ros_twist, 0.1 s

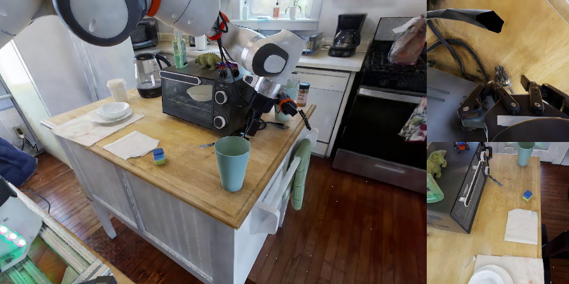R 620 -294 17, -17 31 -93, -90 -44 2, 59. Camera 12 -551 413, 71 46 -54, 52 -85 -4

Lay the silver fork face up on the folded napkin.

twist: {linear: {x: -0.034, y: -0.039, z: 0.003}, angular: {x: -0.02, y: 0.00, z: 0.20}}
gripper: {position: 0.048}
